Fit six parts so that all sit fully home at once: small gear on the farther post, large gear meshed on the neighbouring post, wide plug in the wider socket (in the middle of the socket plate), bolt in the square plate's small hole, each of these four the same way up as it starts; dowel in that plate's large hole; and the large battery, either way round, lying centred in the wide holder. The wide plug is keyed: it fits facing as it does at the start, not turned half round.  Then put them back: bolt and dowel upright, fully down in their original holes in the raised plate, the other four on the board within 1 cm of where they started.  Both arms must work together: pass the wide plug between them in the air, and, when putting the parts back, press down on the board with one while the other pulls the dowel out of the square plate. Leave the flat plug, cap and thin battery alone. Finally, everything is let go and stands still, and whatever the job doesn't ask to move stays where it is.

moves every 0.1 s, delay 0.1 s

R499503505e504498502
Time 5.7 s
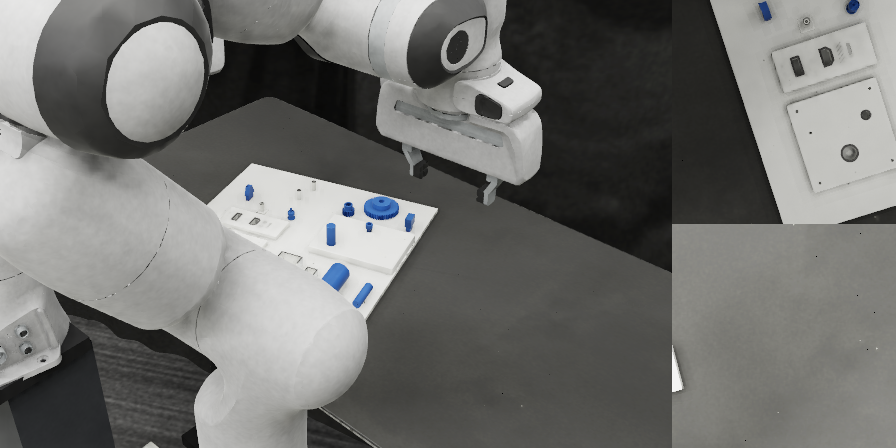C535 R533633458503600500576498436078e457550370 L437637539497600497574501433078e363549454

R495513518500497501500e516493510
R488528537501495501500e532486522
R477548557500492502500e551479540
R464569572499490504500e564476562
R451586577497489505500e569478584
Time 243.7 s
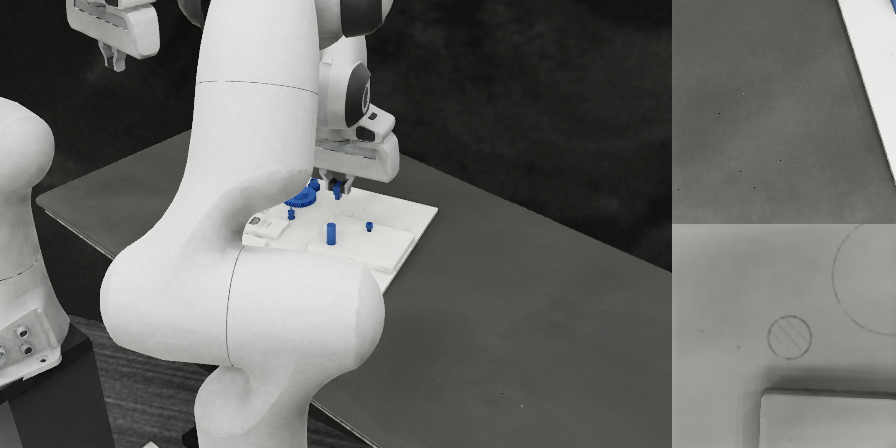C535 R504691548501600500592499462011e487570455 L409641564496600497574501432000e369546462

R546503500
R544503502
R546504503500499500490
R547506504
R537508506
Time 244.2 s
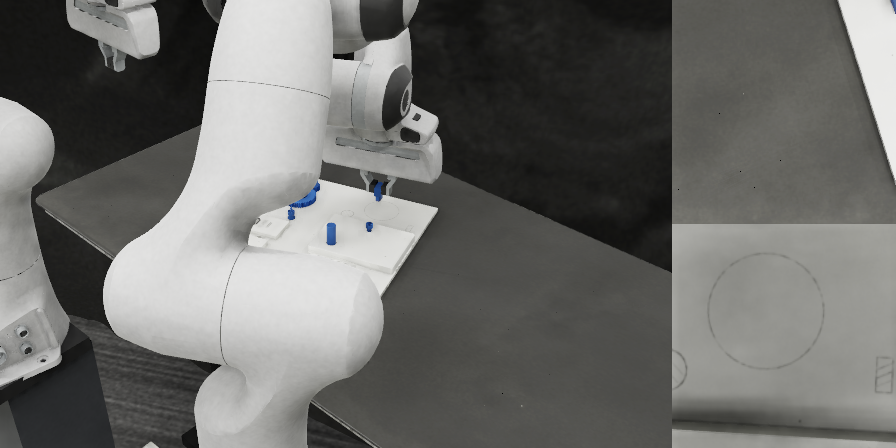C535 R519690546501600501593499463011e493570454 L409641564496600497574501432000e369546462

R530513507
R524518507
R517526508
R513531508
R509527508
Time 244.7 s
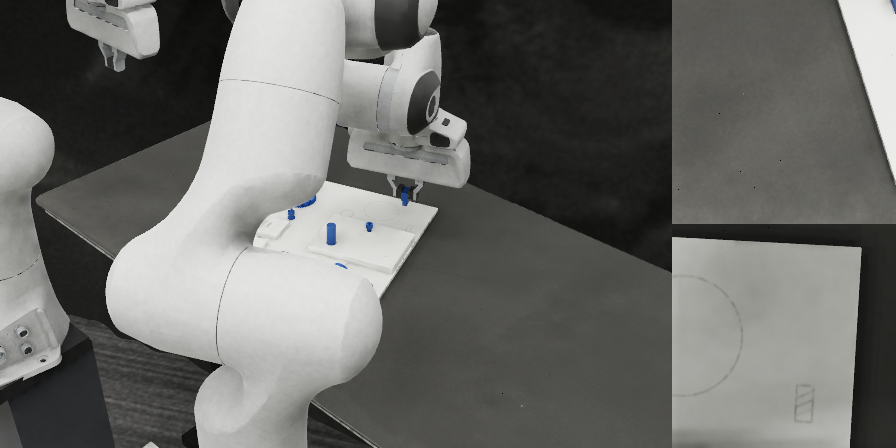C535 R529693546501600501593499463011e497572455 L409641564496600497574501432000e369546462

R506526509
R505524509
R505522509
R505519509
R505517509
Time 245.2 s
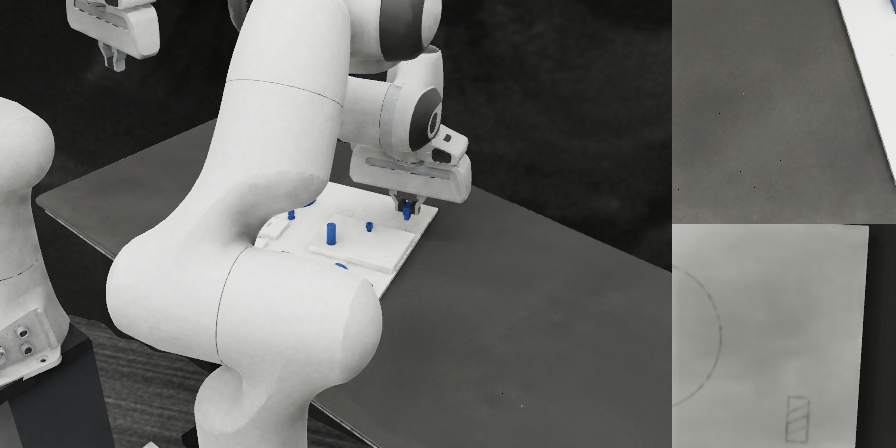C535 R529700546501600500593499463011e498577458 L409641564496600497574501432000e369546462

R505516509
R504516508
R504516508
R504516508
R504516508
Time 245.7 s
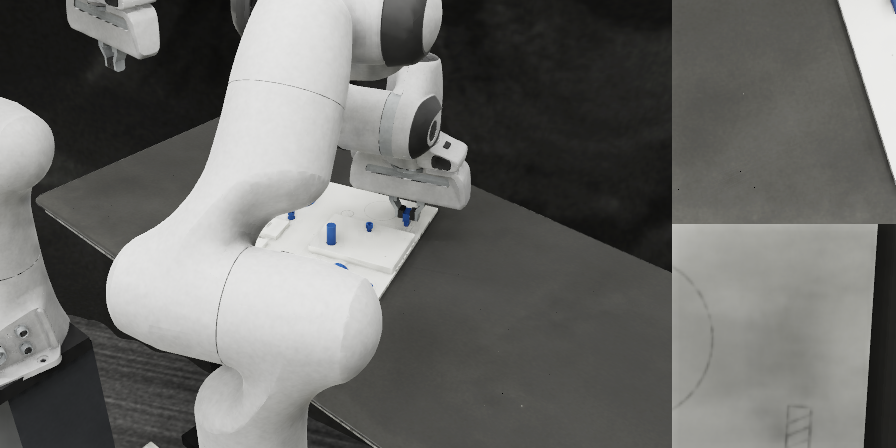C535 R529703546501600500593499463011e499578460 L409641564496600497574501432000e369546462

R504514508
R504512508
R504510508
R504508508
R504507507
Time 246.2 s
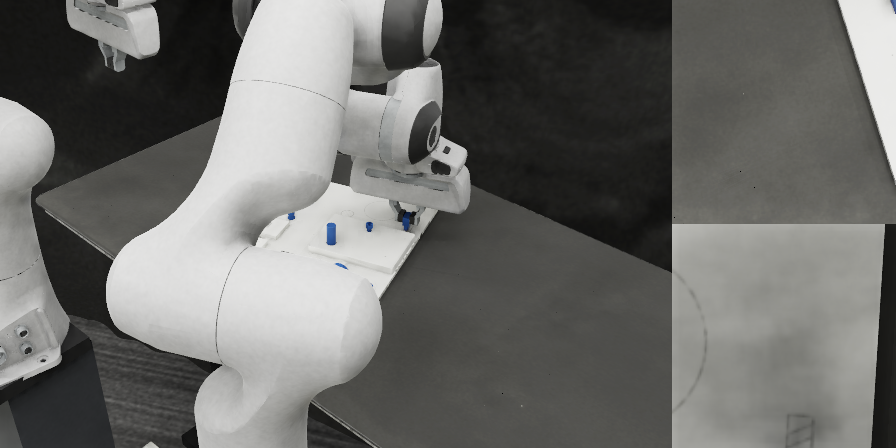C535 R530705546501600500593499463011e499580461 L409641564496600497574501432000e369546462

R503506505
R502504503
hold
hold
hold
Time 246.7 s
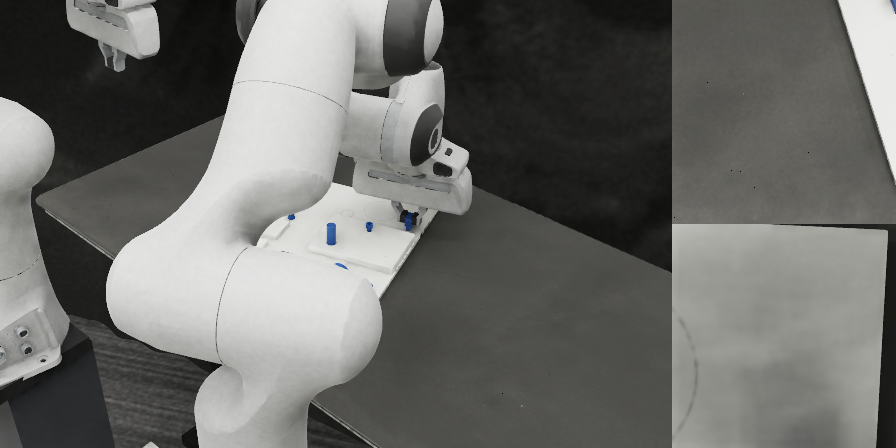C535 R531706548501600501593500463011e500582462 L409641564496600497574501432000e369546462

hold
hold
hold
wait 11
R499500498500500501514
R499500498500500501506
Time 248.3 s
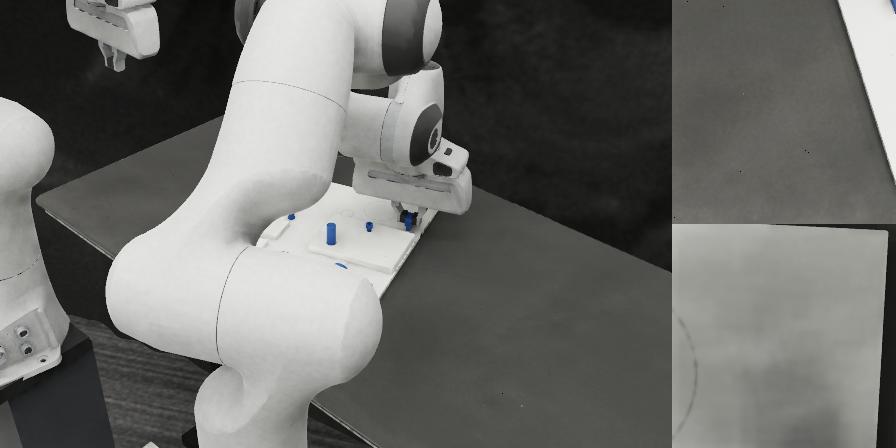C535 R531706548501600501593499463011e499582462 L409641564496600497574501432000e369546462

R499500498500500500505
R500498500
R501495503
R502494504
R502494503
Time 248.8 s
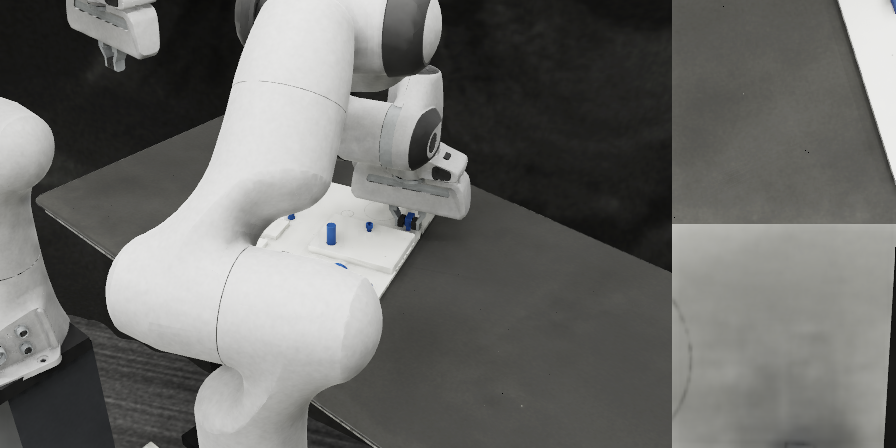C535 R530708547501600500593499463015e499583462 L409641564496600497574501432000e369546462

R502494503
R501495502
R501496501
R501498500499500500518
R501500499499500500518
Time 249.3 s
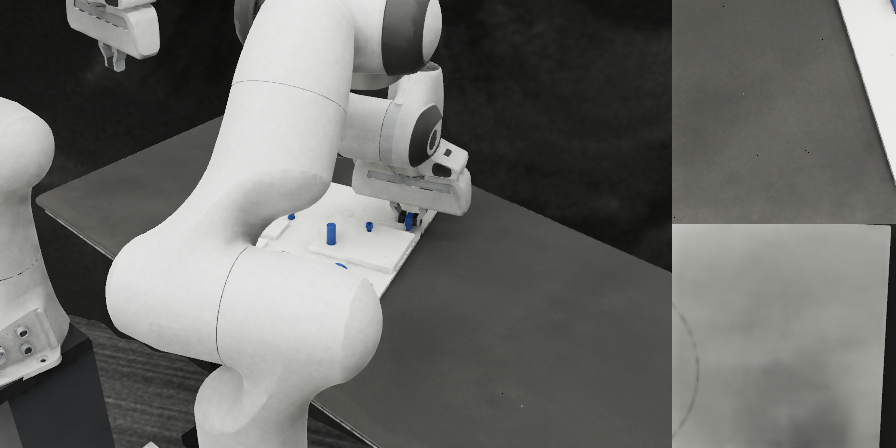C535 R530706548501600501593499463023e499582462 L409641564496600497574501432000e369546462

R500501499499500500509
hold
hold
hold
R501488499
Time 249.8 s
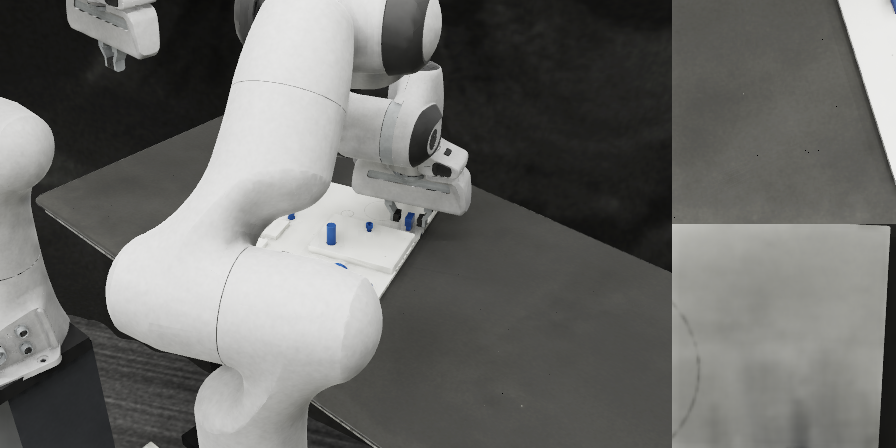C535 R530706548501600501593499463033e499582462 L409641564496600497574501432000e369546462

R501475500
R490466503500500500517
R479461506500500500517
R465470509500501500510
R454481510
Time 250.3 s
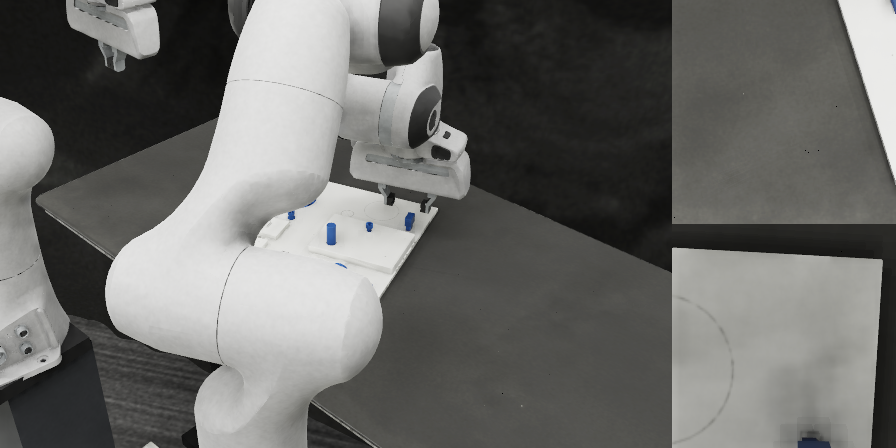C535 R528698550501600500593500464050e497578460 L409641564496600497574501432000e369546462

R449492510
R449498509499503500500
R451499508499504499500
R454497509500504499500
R455496511500504499500
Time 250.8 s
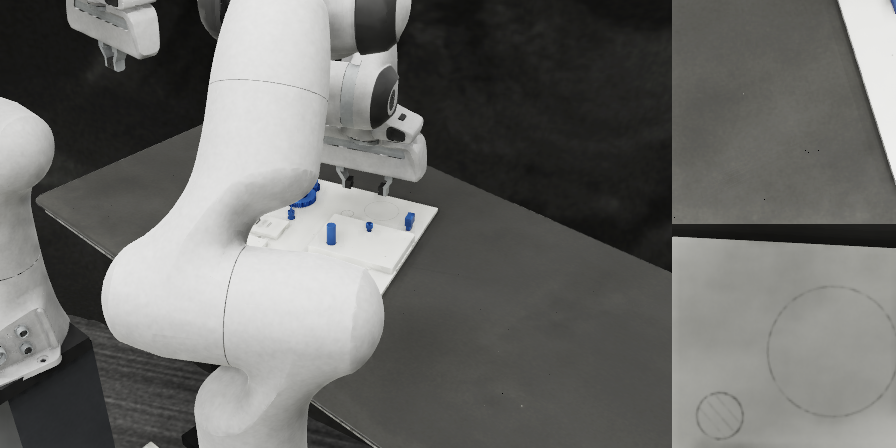C535 R508694555500600500593500463050e489576460 L409641564496600497574501432000e369546462

R456494512500504499500
R456494514500503499500
R458494514500503499500
R462495514500503499500
R468497512500503499500
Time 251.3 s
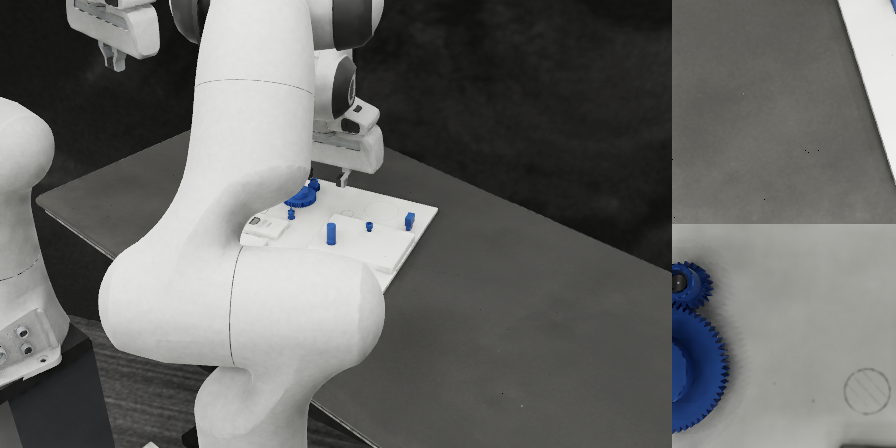C535 R491692560499600500592501461050e483576461 L409641564496600497574501432000e369546462

R474499511500503499500
R480501510500503498500
R488503508500503498500
R491505508500503498500
R492506507
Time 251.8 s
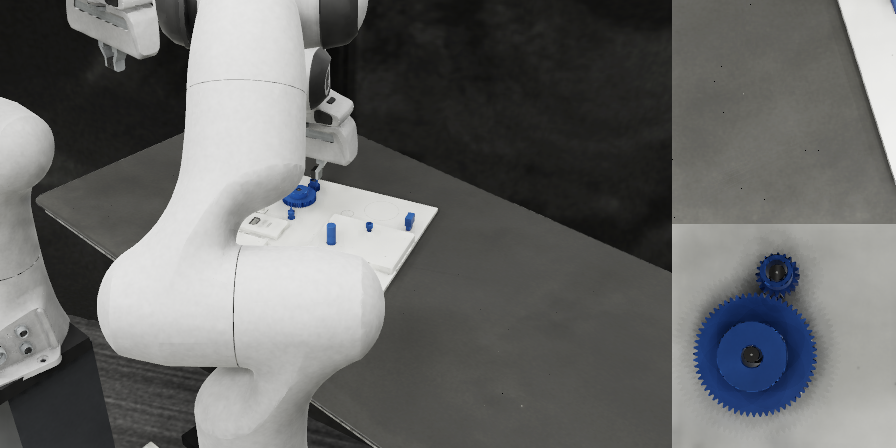C535 R483690562499600500592501460050e479576461 L409641564496600497574501432000e369546462

R492506508
R491505508
R490505508
R490505508
R491505507
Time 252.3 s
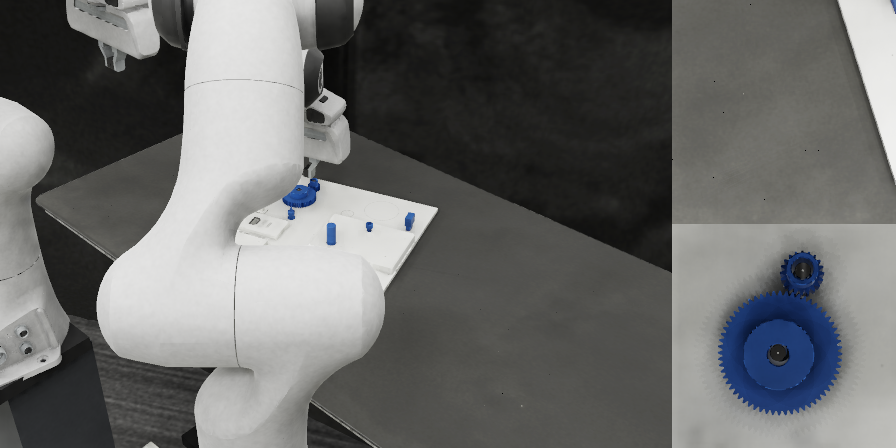C535 R480690563499600500592501460050e478577462 L409641564496600497574501432000e369546462

R494505506
R497505505
R499505505
R500505505
R500505504
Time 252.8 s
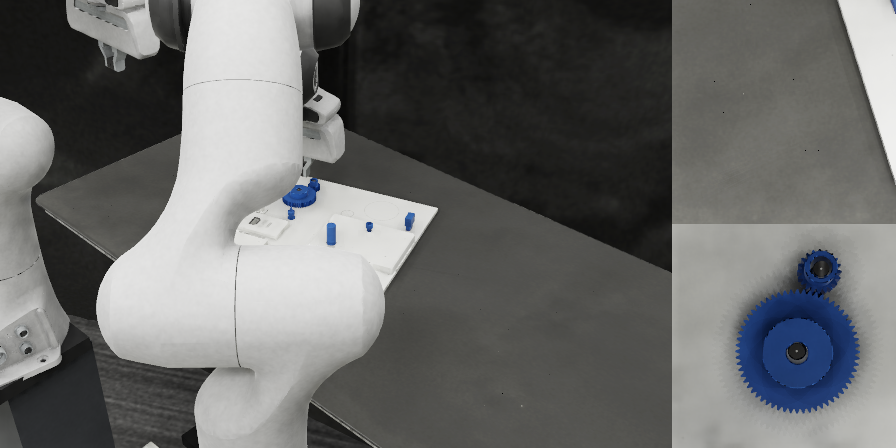C535 R478690563500600500591500459050e477577462 L409641564496600497574501432000e369546462

R499504503
R499503502
hold
hold
hold
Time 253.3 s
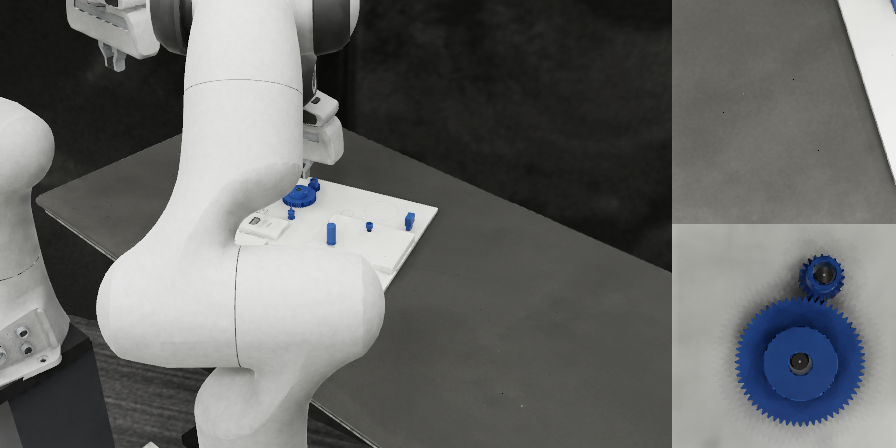C535 R478691565501600500591499458050e477579463 L409641564496600497574501432000e369546462

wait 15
R504506506
R508514513
R511522519
R512527524
R512529526
R508524522
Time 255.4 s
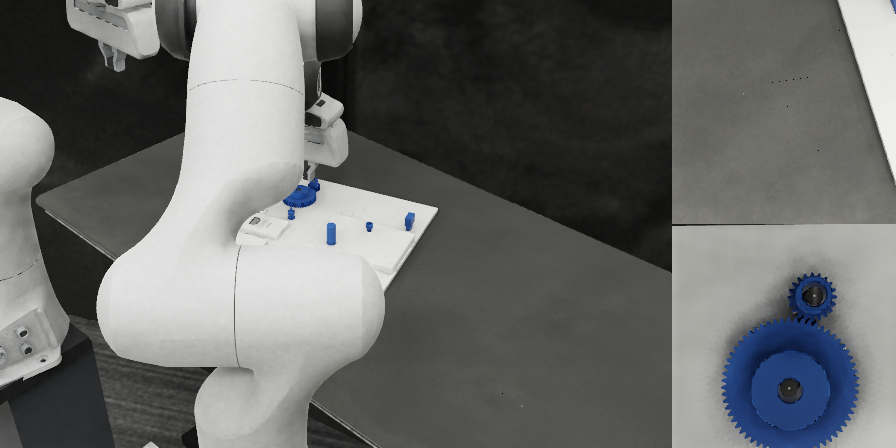C535 R481695568501600500590499457050e478583466 L409641564496600497574501432000e369546462

R505522517
R502520513
R501518511
R501515510
R501514509
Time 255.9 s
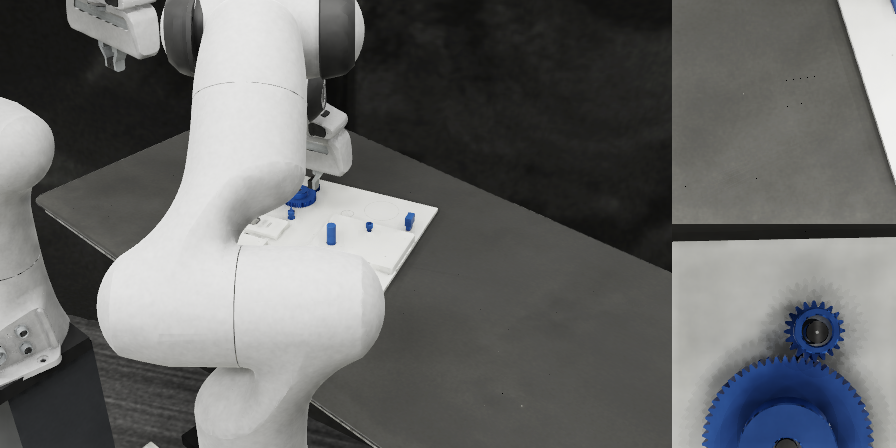C535 R482701570501600500590499456050e479588469 L409641564496600497574501432000e369546462

R501515509
R501516508
R501517508
R501515508
R501512509
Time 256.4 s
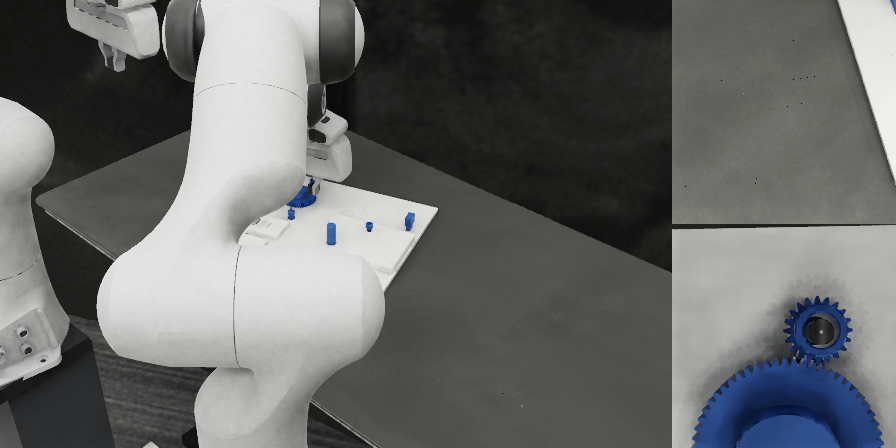C535 R482704570501600498590498456050e479590470 L409641564496600497574501432000e369546462

R501509510502498501500
R501507510502498501500
R501506509502498501500
R501507509
R501507507
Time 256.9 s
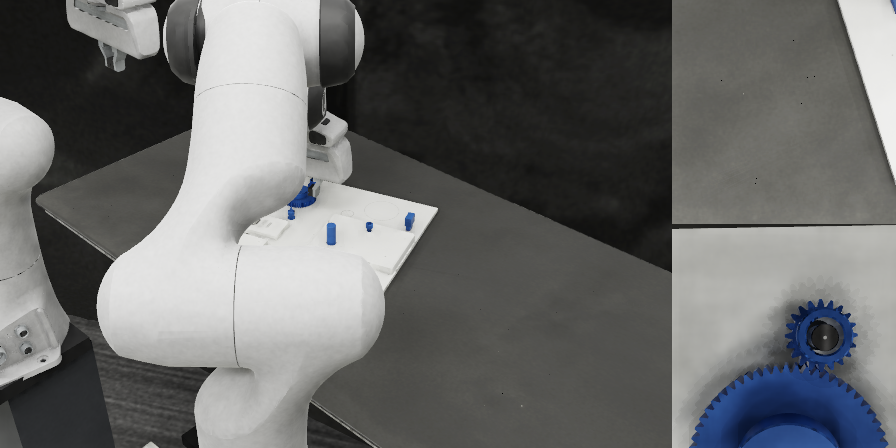C535 R482705571501600499590498457050e479592470 L409641564496600497574501432000e369546462

R500506506
R500504503
hold
R499498500
R499497499
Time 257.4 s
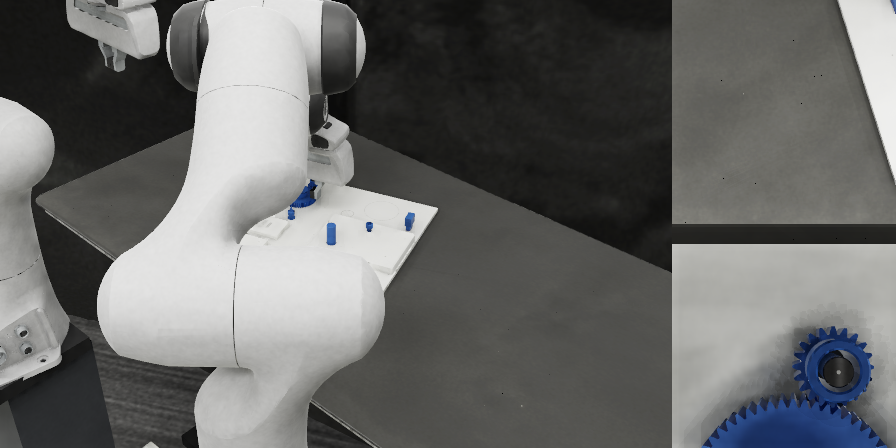C535 R482707572501600500591499458050e479594471 L409641564496600497574501432000e369546462

R499497499
R499498498
R499498498
R499498498
R499498498
R499498498
R499498498
R499498498
R499498498
R500499498
R500499497
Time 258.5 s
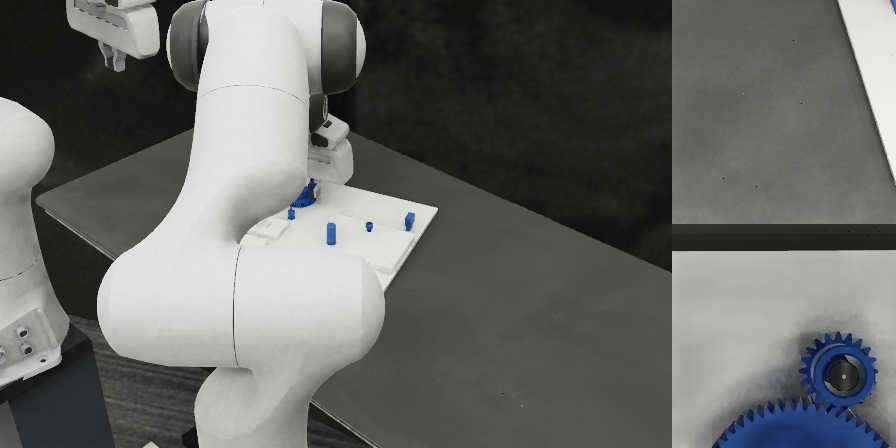C535 R482706573500600501591500458050e479594471 L409641564496600497574501432000e369546462

R500500497
R500500497
R500500497
R500500498499500500460
R500500499500500500460
R500500500500500500465
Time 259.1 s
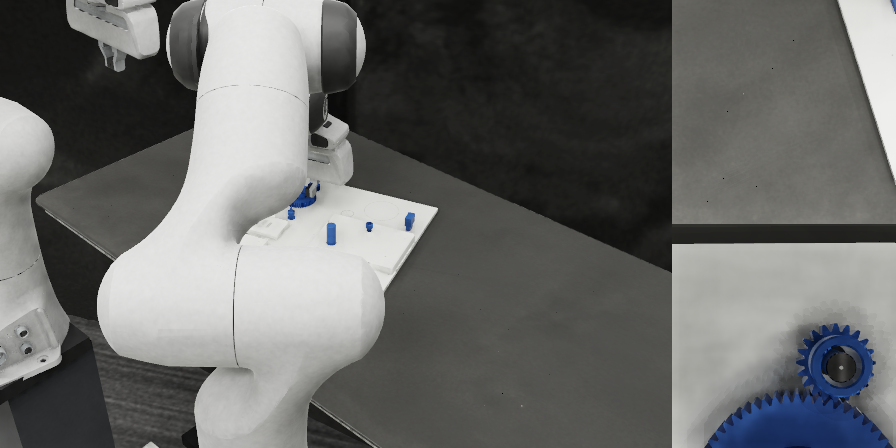C535 R482706572500600500591500458033e479594471 L409641564496600497574501432000e369546462

R500500500500500499467
R500500500500500499467
R500500500500500499467
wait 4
R500496499
R500493498
R500490498
R501488498
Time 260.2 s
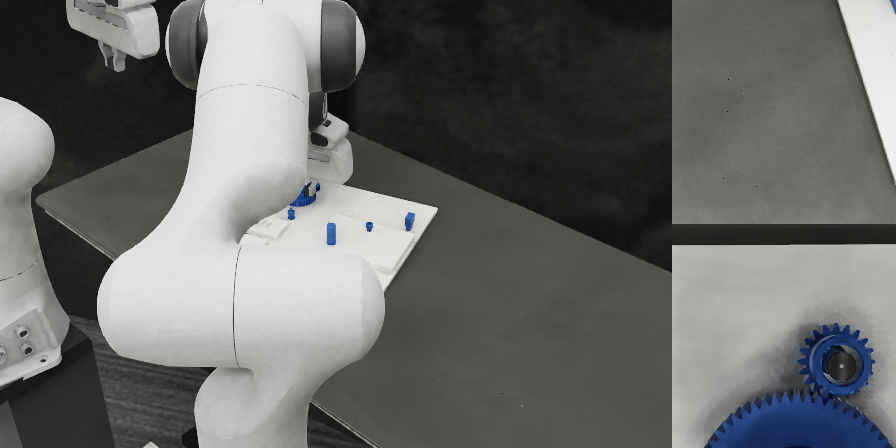C535 R482705572500600500591500458033e479593471 L409641564496600497574501432000e369546462

R501487498
R501487498
R501480498
R501474499
R508469498
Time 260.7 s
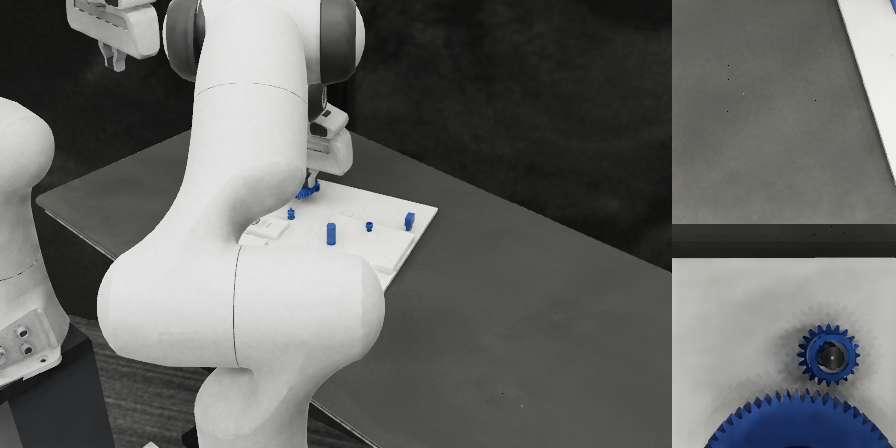C535 R482699572500600500591500458033e479589469 L409641564496600497574501432000e369546462

R516466496
R530476492
R542488489
R547498487
R549504487
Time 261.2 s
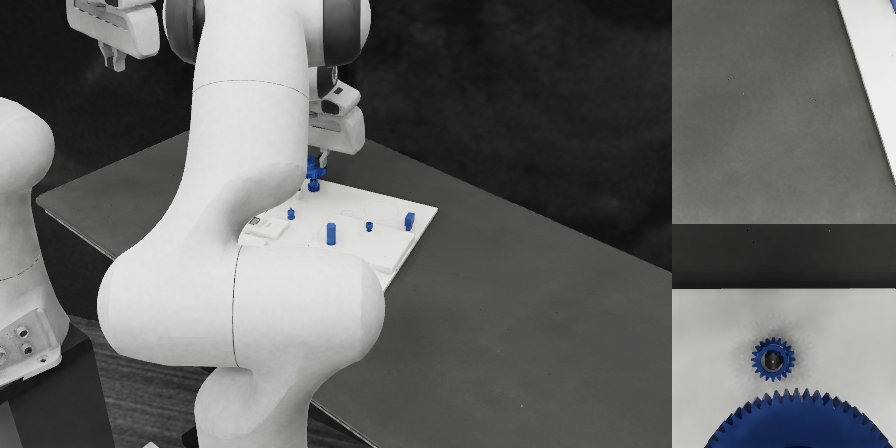C535 R489690570502600500591499458033e481583466 L409641564496600497574501432000e369546462

R549505488
R545503490
R544502491
R544501491
R538501493
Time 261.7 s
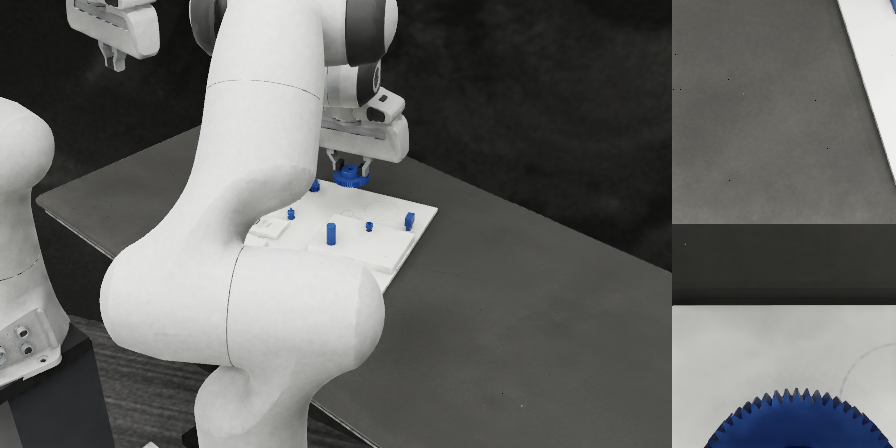C535 R507692565502600498591498458033e488582464 L409641564496600497574501432000e369546462

R531506495
R525511496
R517518499
R511525501
R506522504
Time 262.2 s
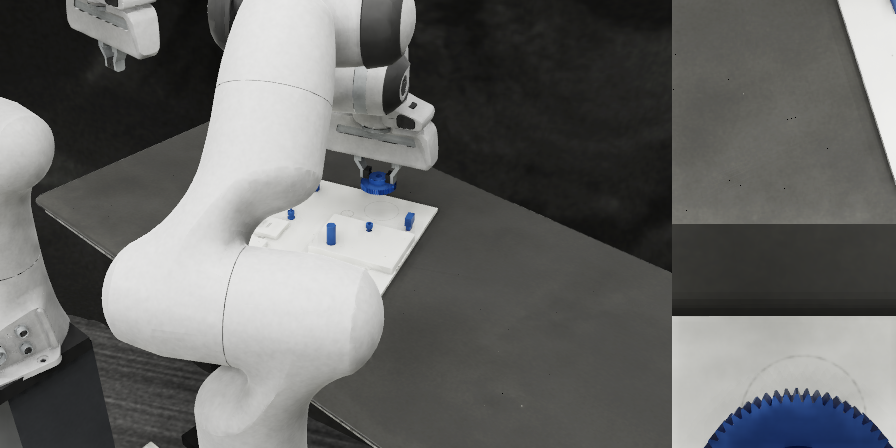C535 R518693561502600498591498458033e492582463 L409641564496600497574501432000e369546462

R504524507
R503524508
R503523509
R504519509
R504516510
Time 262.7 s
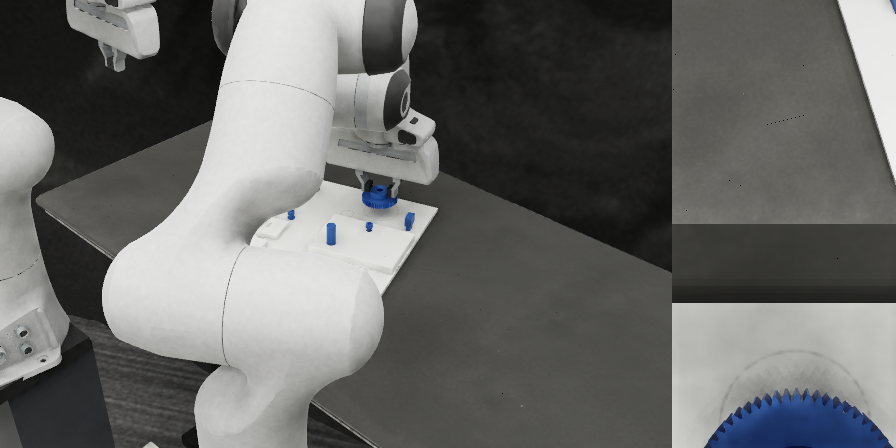C535 R518700560502600498591497458033e493584465 L409641564496600497574501432000e369546462

R504515511
R504514511
R504515511
R504516512
R504516512
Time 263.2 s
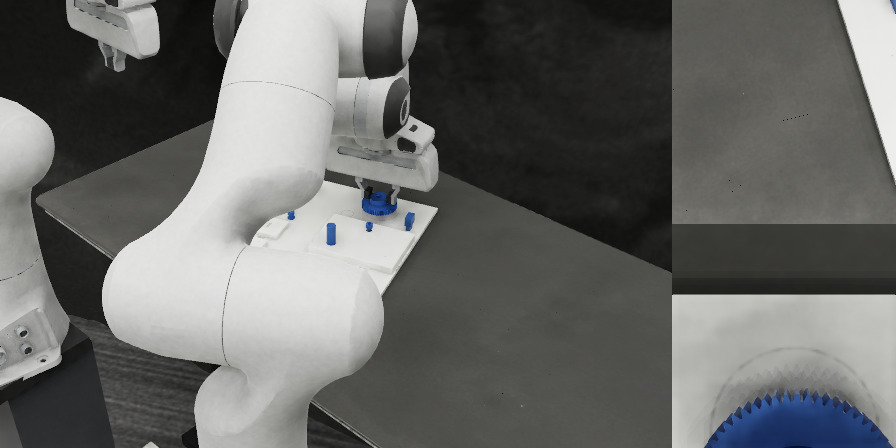C535 R518703559502600498591497458033e493586466 L409641564496600497574501432000e369546462

R504514512
R504511513
R504509513503500501490
R504508513503500501490
R504508513503499501490
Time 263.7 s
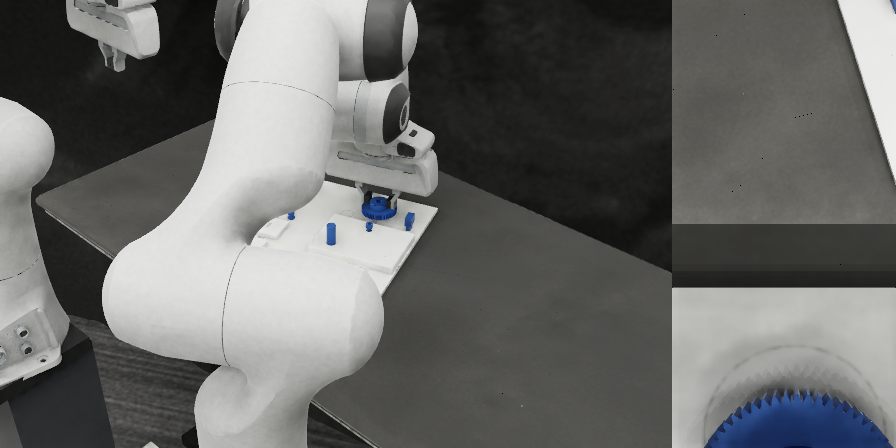C535 R518704559502600498591497458033e493587466 L409641564496600497574501432000e369546462

R504508513
R504507512
R503506509
R501503505
R499501502
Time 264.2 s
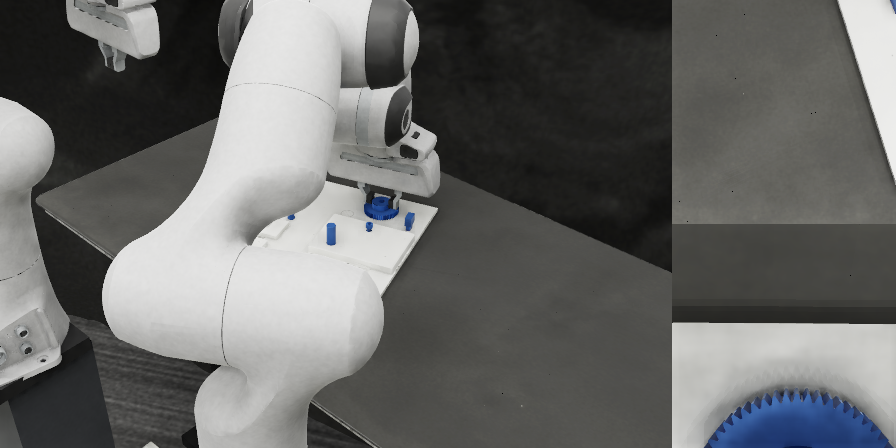C535 R519706563501600500591499459033e494589467 L409641564496600497574501432000e369546462

R498500500
R498500498
R498500498499500500518
R499500498499500500518
R499500498499500500517
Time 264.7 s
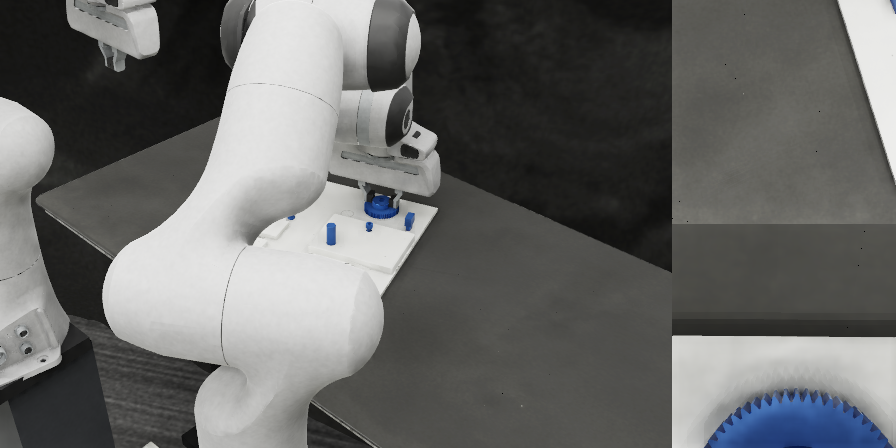C535 R519706563501600501591499459047e494590468 L409641564496600497574501432000e369546462

hold
R500498499
R501498499
R501498499
R501485499
R501472499
R488467503
R475465506
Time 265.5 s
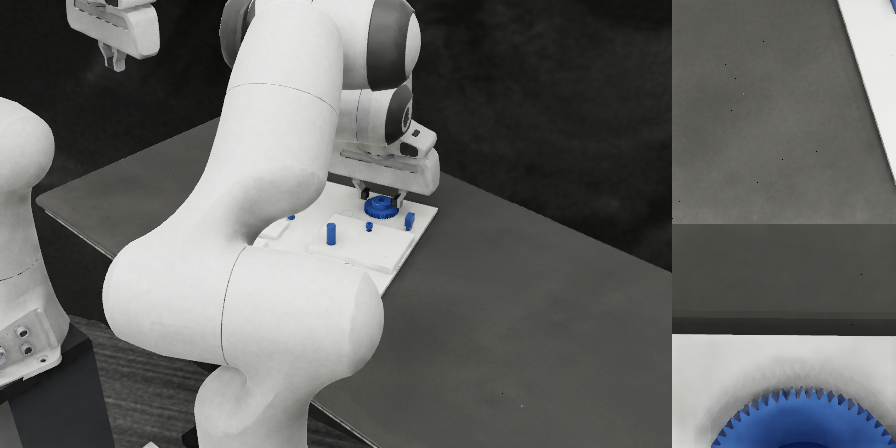C535 R519705563501600500591500459050e494589467 L409641564496600497574501432000e369546462

R471472506
R463480508
R459487509
R456491511
R456491512
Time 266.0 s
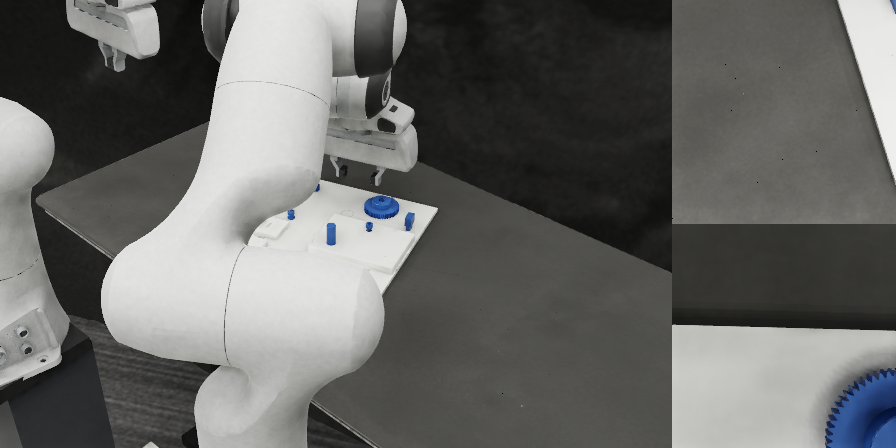C535 R507696567500600500592500460050e490585466 L409641564496600497574501432000e369546462

R460491512
R467492512500503499500
R475494510500503498500
R481497508500503498500
R485498507499502498485
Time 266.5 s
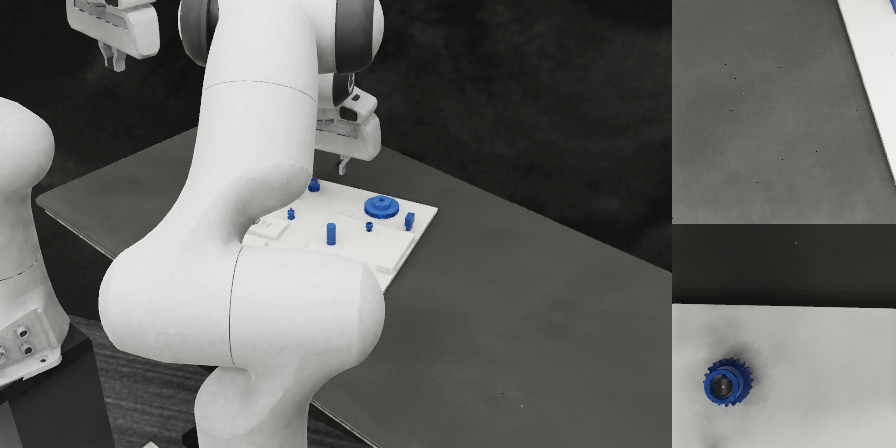C535 R493693571499600501592501460050e484585467 L409641564496600497574501432000e369546462

R488500506499502498485
R490500506
R491501506500503498500
R491501506500503498500
R490501506500502498500
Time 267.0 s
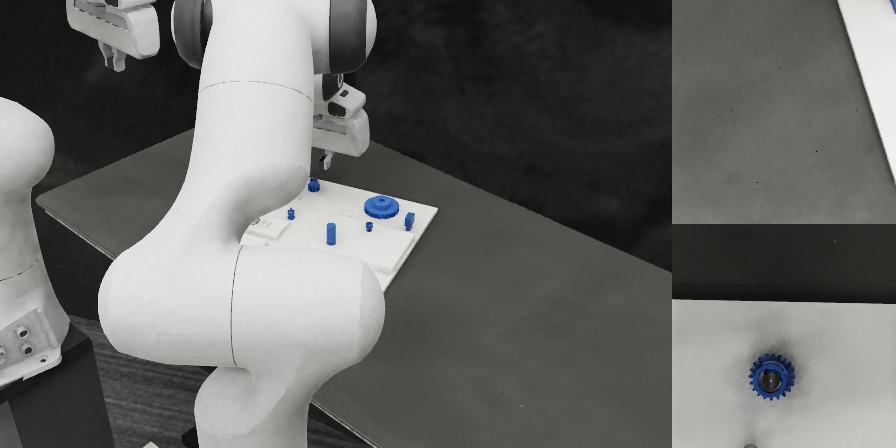C535 R488692573499600500592501460034e482586467 L409641564496600497574501432000e369546462

R491501505
R494501504
R496501503499502498500
R499501502499503498500
R499501502499503498500
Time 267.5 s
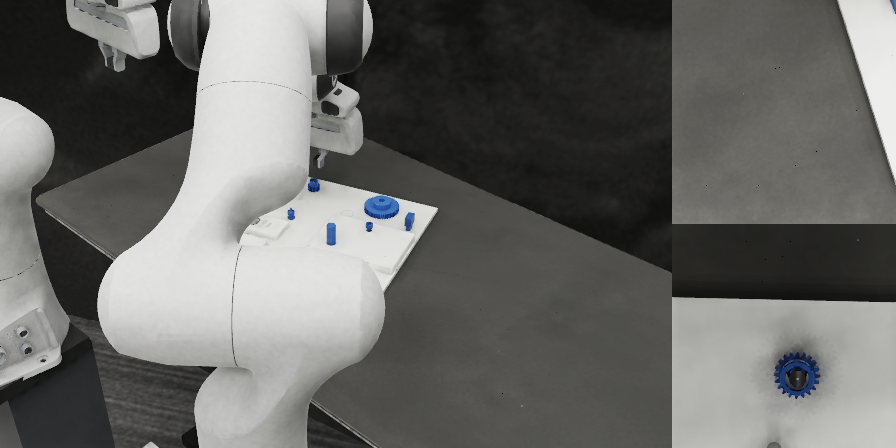C535 R486692574499600500592501460034e481586468 L409641564496600497574501432000e369546462

R500502502500502498500
R500502502500502498500
R500502502
R500501502
hold
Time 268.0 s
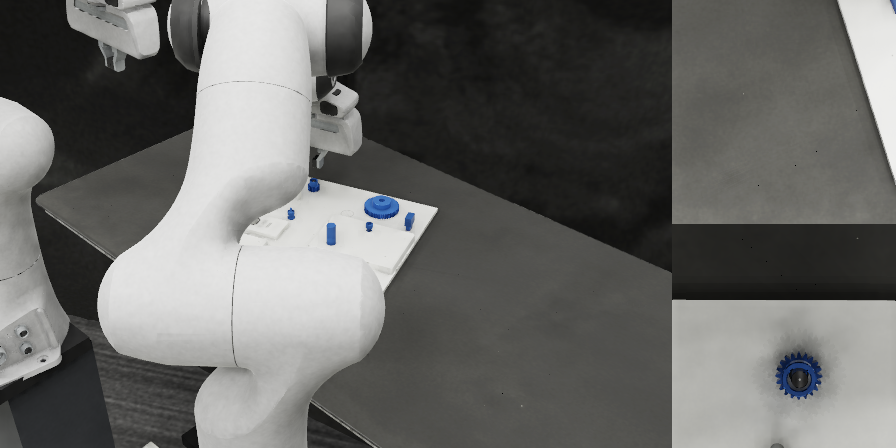C535 R485692574499600500591501458034e481587468 L409641564496600497574501432000e369546462

hold
R502500500
R502500499
R502500499
hold
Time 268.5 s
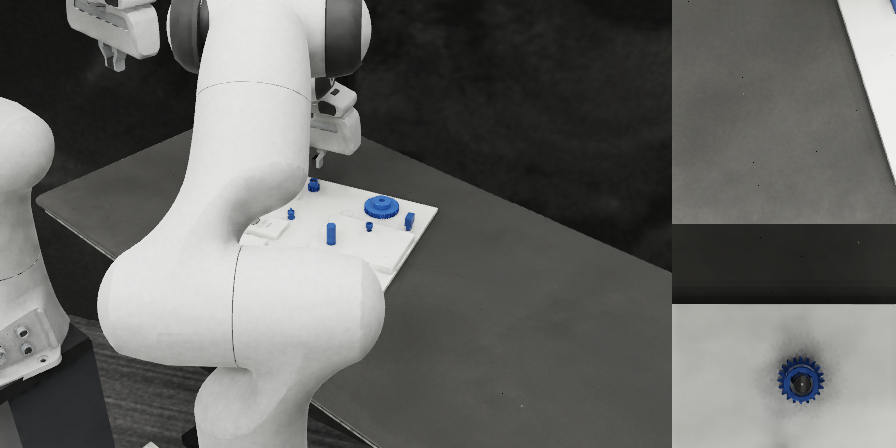C535 R485692574500600500591500458034e481587468 L409641564496600497574501432000e369546462

hold
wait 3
R503507505
R506514511
R508521516
R509524518
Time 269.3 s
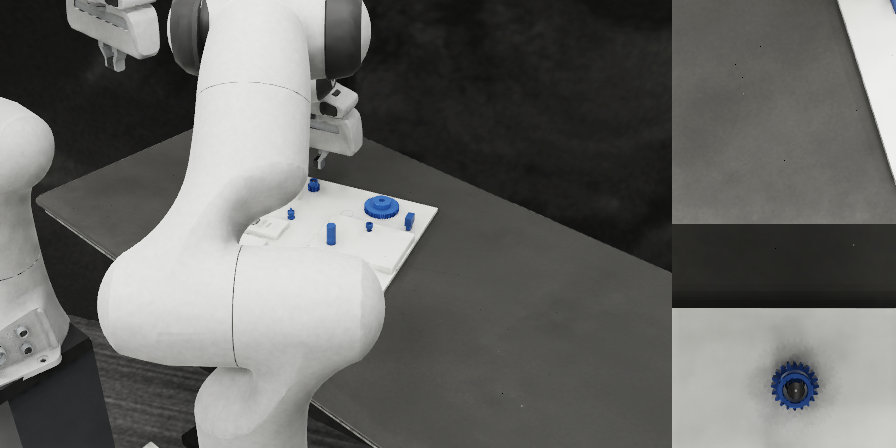C535 R486694575501600500591499458034e481589469 L409641564496600497574501432000e369546462

R508523518
R506521514
R504517510
R503513507
R503508505
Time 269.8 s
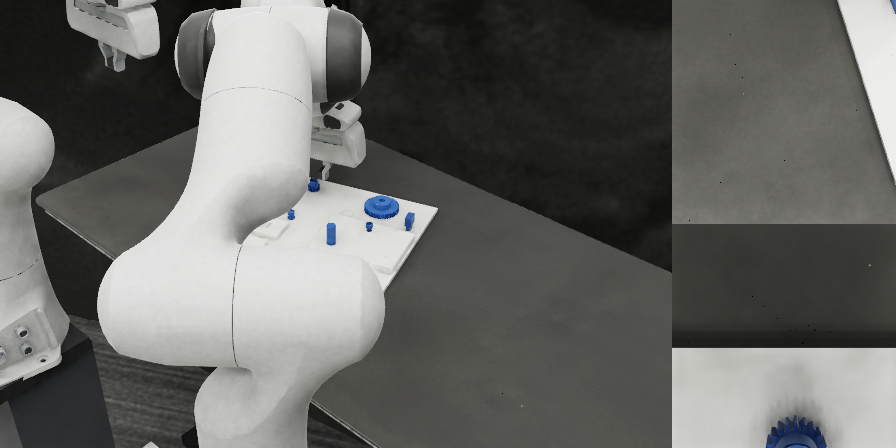C535 R488703579502600500591498458034e481598473 L409641564496600497574501432000e369546462

R503507504
R503507504
R503508503
R503508503
R503506503
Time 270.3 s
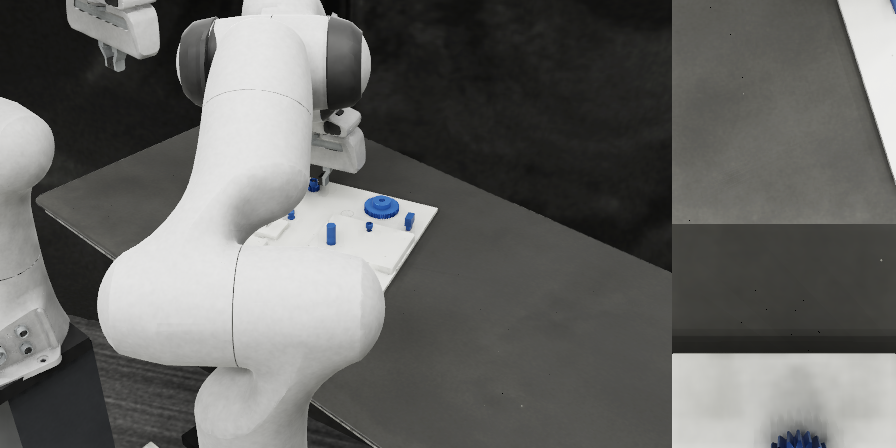C535 R488705579502600499591498458034e481600473 L409641564496600497574501432000e369546462

R503504504
R503502504
R503500504
R503500504
R503500504
R502501503
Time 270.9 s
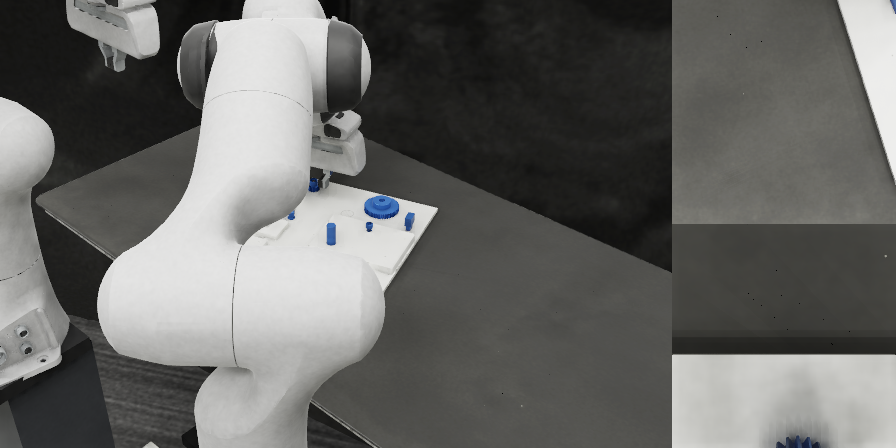C535 R488706579502600499591498458034e481601474 L409641564496600497574501432000e369546462

R501501503
R500501502
R498501501
R498500500
hold
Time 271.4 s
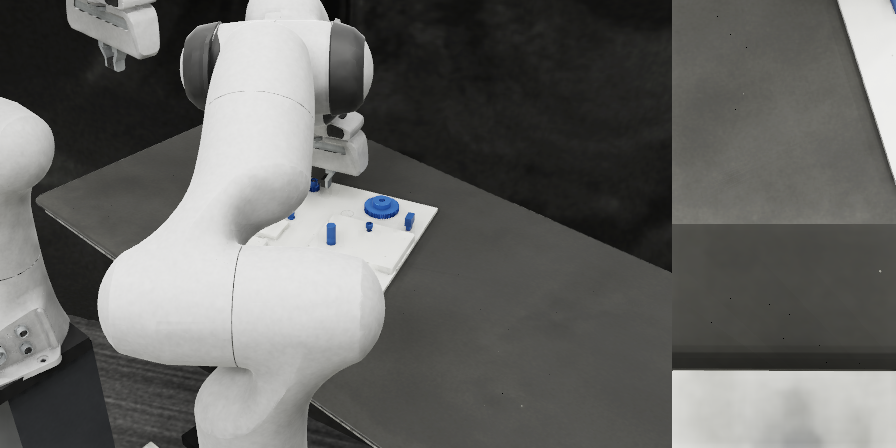C535 R489706580501600500591499458034e482602474 L409641564496600497574501432000e369546462

hold
hold
hold
R500499500500500500466
R500499500500500500466
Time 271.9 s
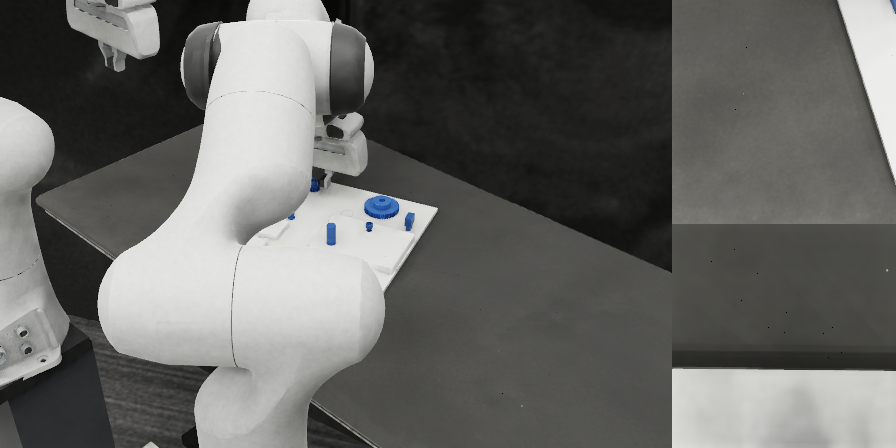C535 R489706580501600500591500459026e482602474 L409641564496600497574501432000e369546462

R500499500500500500481
R500499500500500500485
R500499500500500500485
R500499500500500500485
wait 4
R500496498
R500493498
R500489498
R500485497
R500481498
R500478498
R500467498
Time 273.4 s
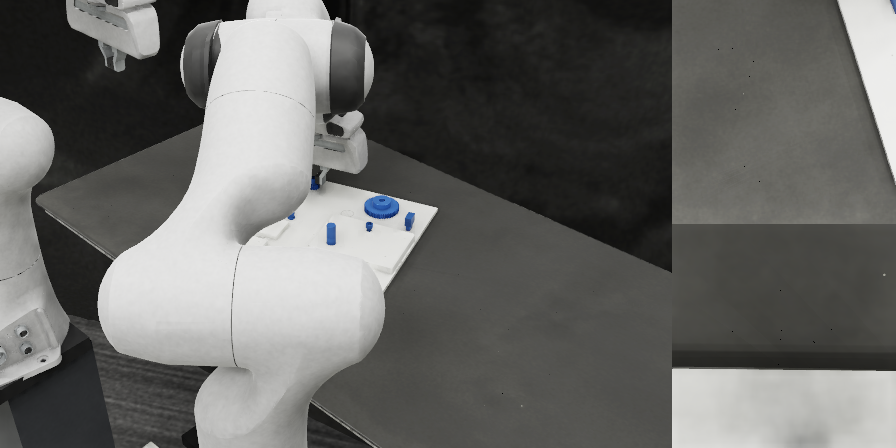C535 R489705580501600500591500459014e482600473 L409641564496600497574501432000e369546462

R500457498
R509458486
R517464472
R517478468
R521491459497500500490
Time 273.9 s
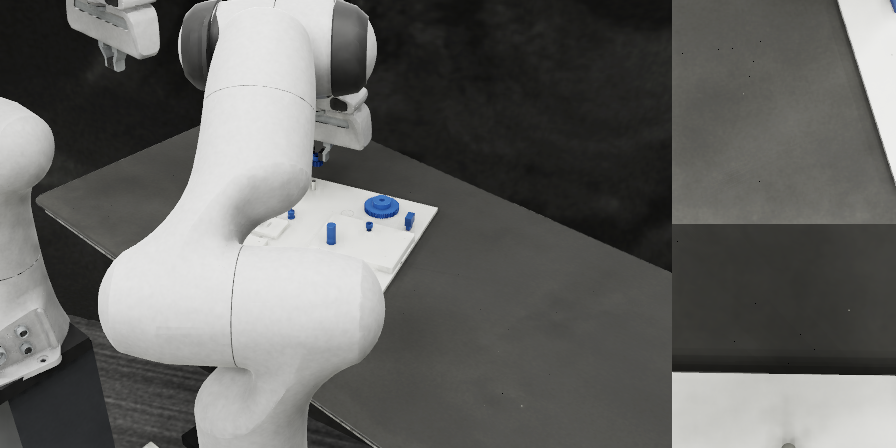C535 R491693580501600502591500459014e483593471 L409641564496600497574501432000e369546462

R523498455
R524502452
R525504451
R524505452
R517511461
